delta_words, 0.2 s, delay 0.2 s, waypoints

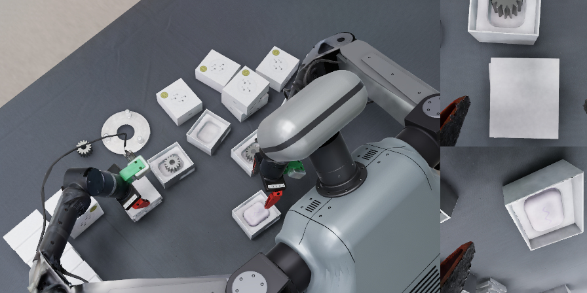R 104 1290 494, -21 96 -20, 24 -15 -96, 91. L -216 1298 495, 34 90 26, 63 -1 -78, 91. Camera 1390, 0 90 43, 100 0 0

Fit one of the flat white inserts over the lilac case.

R left 12 down 17 away 82 tipnear 5 cw 35 tipright 14 open 1 L right 0 tipaway 0 close 1
